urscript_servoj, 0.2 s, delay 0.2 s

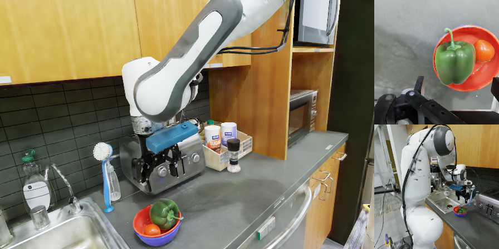R joints 9 5 15 -129 -7 132 27, 481 197 156, -1 -8 -100, -2 100 -8, 86. Camera 25 478 470, 73 -63 -26, -67 -74 -8
servoj([0.1605, 0.0816, 0.2564, -2.2555, -0.1287, 2.3017, 0.4703])
rq_move(1)

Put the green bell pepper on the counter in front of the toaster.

servoj([0.1687, 0.1930, 0.2503, -2.2187, -0.1898, 2.3697, 0.5359])
